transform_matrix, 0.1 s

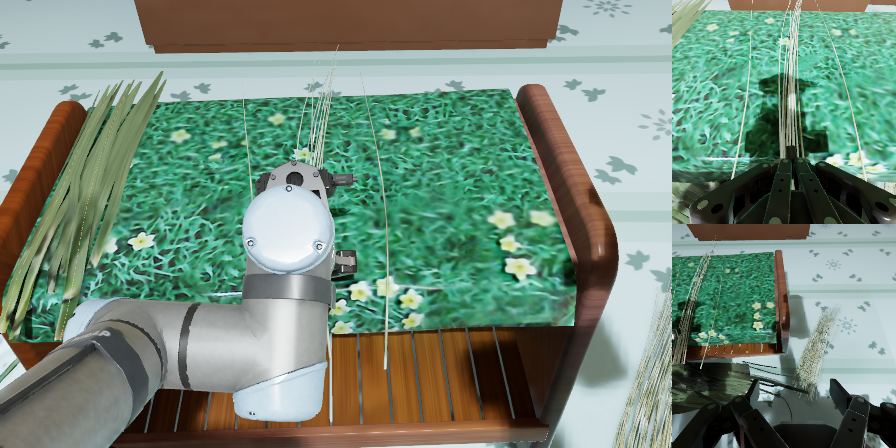R 378 -293 244, 48 1 -88, 0 -100 -1, 88. L 543 107 30, 57 6 -82, 10 -99 -1, 2. Camera -15 8 662, 71 7 -70, 6 -100 -5
right matrix: 0.880 0.005 0.475 0.378 0.000 -1.000 0.011 -0.293 0.475 -0.010 -0.880 0.244; gripper: 0.088
left matrix: 0.819 0.100 0.566 0.543 0.079 -0.995 0.062 0.107 0.569 -0.006 -0.822 0.030; gripper: 0.002

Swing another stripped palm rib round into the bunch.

left matrix: 0.820 0.093 0.565 0.544 0.072 -0.996 0.058 0.106 0.568 -0.007 -0.823 0.031; gripper: 0.000
